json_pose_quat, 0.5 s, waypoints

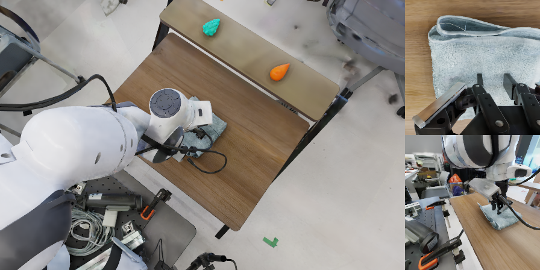R 587 -43 29, 20 0 -98, 1 100 0, 35. Camera 381 -259 948, 22 18 -96, 64 -77 0
{"arm": {"position": [0.587, -0.043, 0.029], "rotation": [0.102, 0.004, 0.995, 0.000], "gripper": 0.035}}

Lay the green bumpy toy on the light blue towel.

{"arm": {"position": [0.571, -0.048, 0.063], "rotation": [0.100, -0.002, 0.995, 0.000], "gripper": 0.036}}
